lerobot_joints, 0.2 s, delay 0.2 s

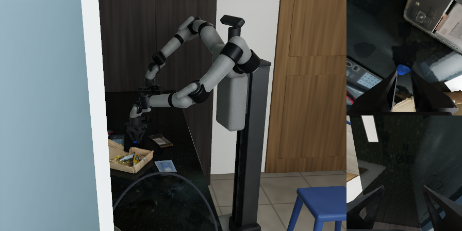R joints -55 96 -74 -119 -4 12 -56, 292 -381 128, -3 0 -100, 100 0 -3, 90. L joints -42 -1 -62 -65 -48 -3 -77, 458 -110 16, 1 -1 -100, -53 85 -1, 31. Camera 935 1691 827, -33 -88 -34, -94 35 0
{"right_j1.pos": -55.1, "right_j2.pos": 95.8, "right_j3.pos": -73.9, "right_j4.pos": -118.9, "right_j5.pos": -3.9, "right_j6.pos": 12.4, "right_j7.pos": -56.0, "right_grip.pos": 99, "left_j1.pos": -42.2, "left_j2.pos": -1.4, "left_j3.pos": -62.4, "left_j4.pos": -64.7, "left_j5.pos": -48.2, "left_j6.pos": -3.1, "left_j7.pos": -76.5, "left_grip.pos": 34}

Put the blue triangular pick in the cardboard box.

{"right_j1.pos": -55.1, "right_j2.pos": 95.8, "right_j3.pos": -73.9, "right_j4.pos": -118.9, "right_j5.pos": -3.9, "right_j6.pos": 12.4, "right_j7.pos": -56.0, "right_grip.pos": 99, "left_j1.pos": -44.5, "left_j2.pos": 0.6, "left_j3.pos": -62.8, "left_j4.pos": -69.3, "left_j5.pos": -45.8, "left_j6.pos": -1.0, "left_j7.pos": -79.4, "left_grip.pos": 32}
